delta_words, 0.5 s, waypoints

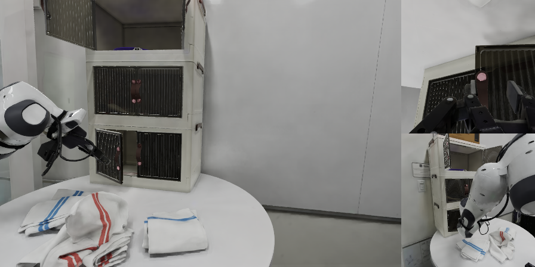R -352 198 716, 50 70 51, -73 3 68, 41. Camera 347, 0 12 99, 100 -3 0

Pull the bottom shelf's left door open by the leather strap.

R right 41 up 60 near 16 tipnear 6 ccw 25 tipleft 4 close 8
